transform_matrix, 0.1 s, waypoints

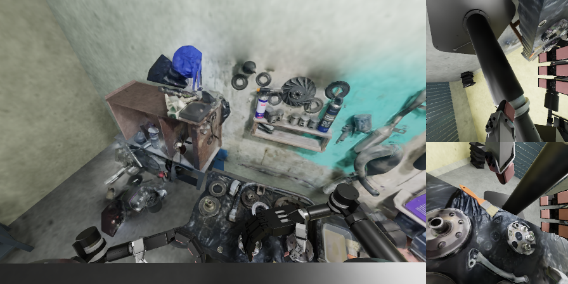R 277 -250 130, -91 41 0, 30 67 -68, 102, tips -33 87 165, 24 194 214, 23 221 190, 23 240 160. L 208 142 175, -57 -51 64, -16 83 53, 102, tips -29 -95 161, 21 -202 202, 18 -228 178, 15 -244 146. Base. Camera 108 -2 918, 71 0 -71, 0 -100 0
right matrix: 0.280 0.304 -0.911 0.277 0.618 0.669 0.413 -0.250 0.734 -0.679 -0.001 0.130; gripper: 0.102; thumb: -0.033 0.087 0.165; index: 0.024 0.194 0.214; middle: 0.023 0.221 0.190; ring: 0.023 0.240 0.160
left matrix: 0.803 -0.156 -0.575 0.208 -0.204 0.835 -0.512 0.142 0.560 0.528 0.639 0.175; gripper: 0.102; thumb: -0.029 -0.095 0.161; index: 0.021 -0.202 0.202; middle: 0.018 -0.228 0.178; ring: 0.015 -0.244 0.146
base: 0.000 0.000 0.000

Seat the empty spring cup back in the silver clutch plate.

right matrix: 0.280 0.303 -0.911 0.277 0.618 0.669 0.413 -0.250 0.734 -0.679 0.000 0.127; gripper: 0.101; thumb: -0.033 0.088 0.164; index: 0.025 0.194 0.214; middle: 0.024 0.221 0.191
left matrix: 0.804 -0.154 -0.574 0.209 -0.204 0.835 -0.511 0.141 0.558 0.528 0.641 0.173; gripper: 0.101; index: 0.022 -0.203 0.202
base: 0.000 0.000 0.001
